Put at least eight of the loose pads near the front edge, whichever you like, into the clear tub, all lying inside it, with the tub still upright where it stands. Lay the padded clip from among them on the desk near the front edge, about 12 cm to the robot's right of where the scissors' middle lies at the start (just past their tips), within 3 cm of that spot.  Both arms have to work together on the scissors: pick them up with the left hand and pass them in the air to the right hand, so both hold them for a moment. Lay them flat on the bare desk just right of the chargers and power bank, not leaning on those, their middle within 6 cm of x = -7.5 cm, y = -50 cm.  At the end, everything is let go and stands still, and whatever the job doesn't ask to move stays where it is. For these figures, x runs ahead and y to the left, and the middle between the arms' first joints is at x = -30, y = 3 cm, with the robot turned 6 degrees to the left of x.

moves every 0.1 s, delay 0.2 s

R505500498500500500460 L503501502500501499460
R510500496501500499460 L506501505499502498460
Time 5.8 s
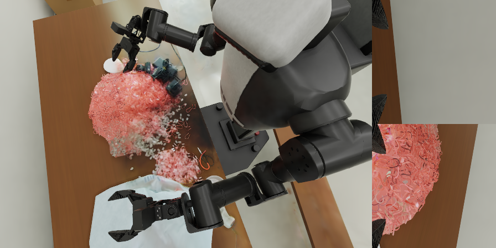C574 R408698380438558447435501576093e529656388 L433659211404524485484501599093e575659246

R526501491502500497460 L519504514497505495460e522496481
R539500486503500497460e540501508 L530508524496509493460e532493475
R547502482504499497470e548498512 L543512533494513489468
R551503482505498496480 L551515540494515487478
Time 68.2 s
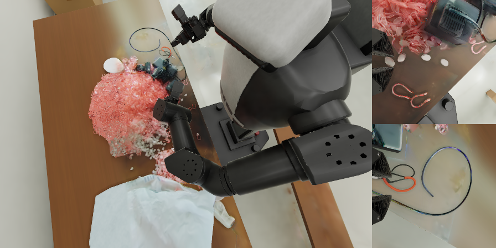C574 R481708436449576539561500579025e588613420 L491728339516591538592500462015e516627248

L501499502
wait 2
L503498496499499500490
L505497491498498500490
L511493477493496502490
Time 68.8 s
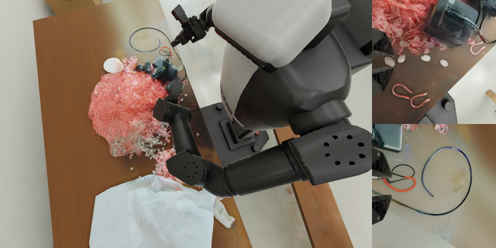C574 R481708436449576539561500579025e588613420 L491727339516591538593499462015e517628247

L517489464489494503490
L526485455486493503490e506498476
L529484447484491504490e508500479
L532483448484491504490
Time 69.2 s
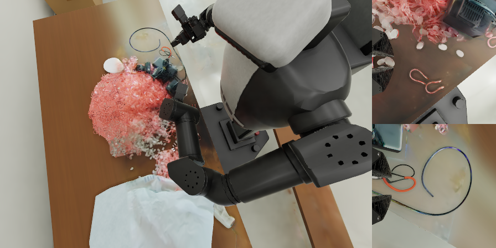C574 R481708436449576539561500579025e588613420 L497724323509597523596498472015e518627240

L531484447484491504490
L530486446484491504490
L532488446484491503490
L526483434485496505490e475454494
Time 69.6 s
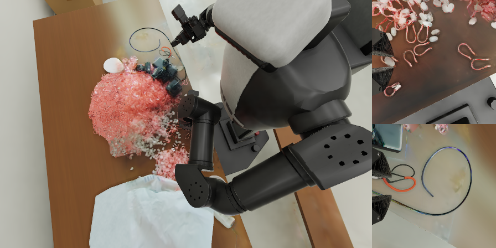C574 R481708436449576539561500579025e588613420 L508719304503600504599497485015e520626235

L531479420485501505490e485455477
L537479408486505504490e496457463
L538481406488507503490e506461455
L530490424492507502490
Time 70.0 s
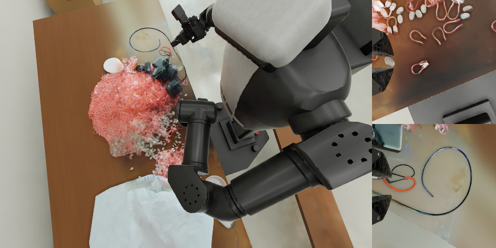C574 R481708436449576539561500579025e588613420 L518716286500600492599499487015e516617231

L527495439494506501490
L530496438494506500490e511470472
L530496438494506500490e509464476
L523504444494506500490
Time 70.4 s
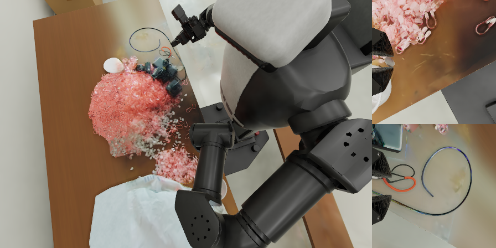C574 R481708436449576539561500579025e588613420 L532712253495598481597501477015e521604214

L518513455496504500490
L512523469497502499490
L507530478e492505510
L500527487e490506512
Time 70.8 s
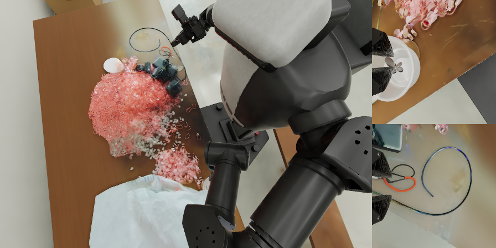C574 R481708436449576539561500579025e588613420 L538716237492597476596501471015e523597209

L498520489
L500510495
L501503498
hold
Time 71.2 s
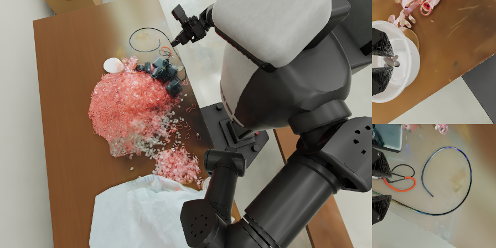C574 R481708436449576539561500579025e588613420 L538725233493597475596500471015e521599212

hold
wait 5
L499500500500500500514
L499500500500500500508
L500500500500500500505
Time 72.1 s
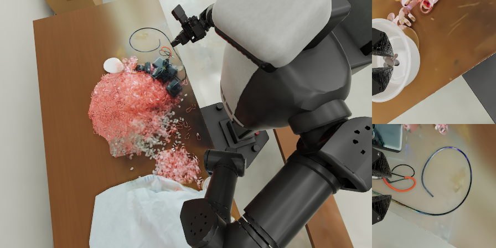C574 R481708436449576539561500579025e588613420 L539726232493597475596499470015e521599212

hold
hold
hold
L501491502
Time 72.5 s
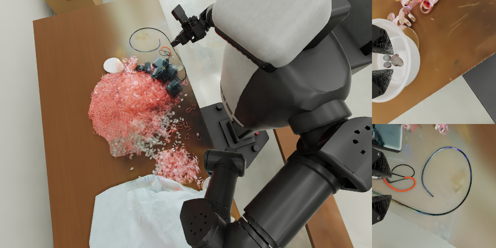C574 R481708436449576539561500579025e588613420 L539726232493597475596499470021e521599212

L501482504
L500471514
L499463520501499501500
L488475540507490502500
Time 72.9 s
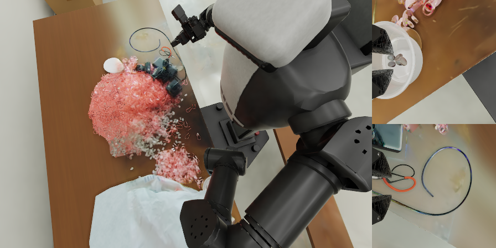C574 R481708436449576539561500579025e588613420 L539721233493596474596498471021e521597212

L479489554512481502500e495492505
L470498562513478503500e489498512
L466501561511479503500
L469504564512478502500
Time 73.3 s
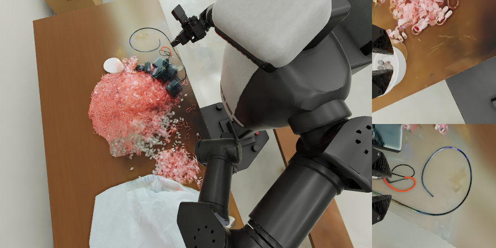C574 R481708436449576539561500579025e588613420 L536712250497599483599501489021e521595211

L470505564512478502500
L470506562511478502500
L471507562511479501500
L472509562511479502500
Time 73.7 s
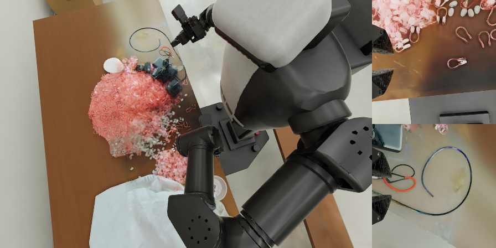C574 R481708436449576539561500579025e588613420 L522714278497600500597503526021e517602218

L472510561511478503500
L474513560510479505500
L473514560508479507500e506541525
L477515561508479506500e510545530
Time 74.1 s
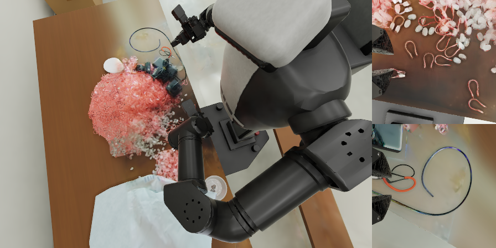C574 R481708436449576539561500579025e588613420 L511717300491599513586501552021e516611225

L477516562509479506500
L476517560508479507500
L477518558508480507500
L483515548507484505500e519534537
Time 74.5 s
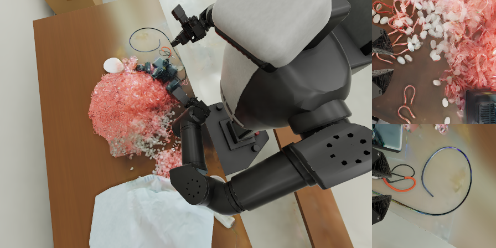C574 R481708436449576539561500579025e588613420 L498723324475595519565503576021e519627238

L488512536505487503500e520528531
L493507521503492501500
L498503511501497500500
L498501503
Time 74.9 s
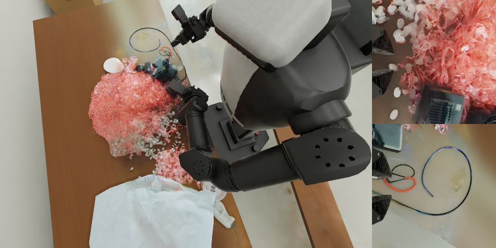C574 R481708436449576539561500579025e588613420 L491728342464591520548500588021e525638251

Le504504500
Le504504499
hold
L500502497
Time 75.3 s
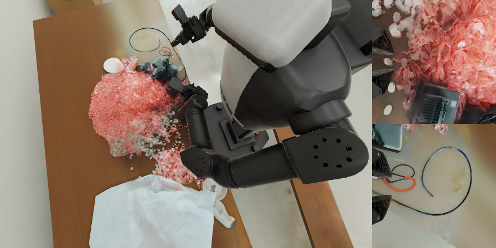C574 R481708436449576539561500579025e588613420 L490728344463591520546499589021e526640254

L500502497
L500501498
hold
hold
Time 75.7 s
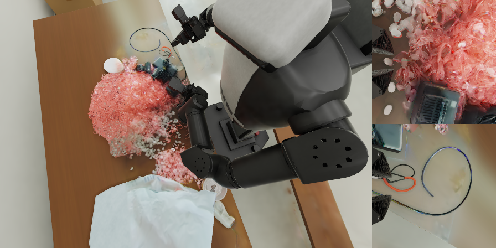C574 R481708436449576539561500579025e588613420 L490728344463591520546499589021e527640253

hold
L501506500
L502511500
L503511500
L502507502e509507502
L501505503e509508502
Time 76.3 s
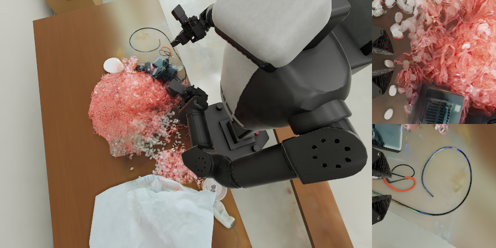C574 R481708436449576539561500579025e588613420 L491732343463591519546500589021e528641254

L502505502
L500503500501499500479
L499501500501499500479
L500501498500500500487
